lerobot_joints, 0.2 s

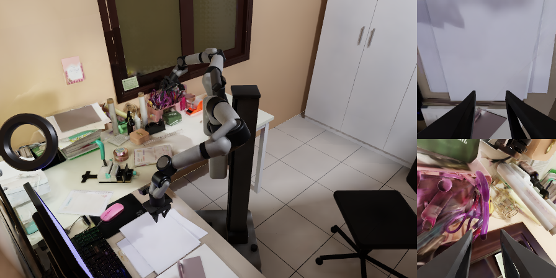R joints -73 99 -78 -77 -69 -45 19, 344 -565 227, 59 9 -80, 44 80 41, 33. L joints -77 102 -85 -115 20 37 -57, 293 447 141, 0 -1 -100, -77 -64 1, 35. Torso joints 530. Base. Camera 127 1309 1111, -3 -82 -56, -100 4 0
{"right_j1.pos": -73.1, "right_j2.pos": 99.2, "right_j3.pos": -78.1, "right_j4.pos": -76.8, "right_j5.pos": -68.7, "right_j6.pos": -45.4, "right_j7.pos": 19.3, "right_grip.pos": 37, "left_j1.pos": -77.0, "left_j2.pos": 102.4, "left_j3.pos": -85.4, "left_j4.pos": -115.4, "left_j5.pos": 19.8, "left_j6.pos": 37.1, "left_j7.pos": -56.6, "left_grip.pos": 39, "t1.pos": 530.2, "forward.pos": 0.0, "left.pos": 0.0, "turn_left.pos": 0.0}

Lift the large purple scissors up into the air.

{"right_j1.pos": -72.5, "right_j2.pos": 98.6, "right_j3.pos": -78.2, "right_j4.pos": -76.6, "right_j5.pos": -68.4, "right_j6.pos": -44.6, "right_j7.pos": 19.3, "right_grip.pos": 37, "left_j1.pos": -77.1, "left_j2.pos": 102.4, "left_j3.pos": -85.5, "left_j4.pos": -115.4, "left_j5.pos": 19.8, "left_j6.pos": 37.1, "left_j7.pos": -56.6, "left_grip.pos": 40, "t1.pos": 530.2, "forward.pos": 0.0, "left.pos": 0.0, "turn_left.pos": 0.0}
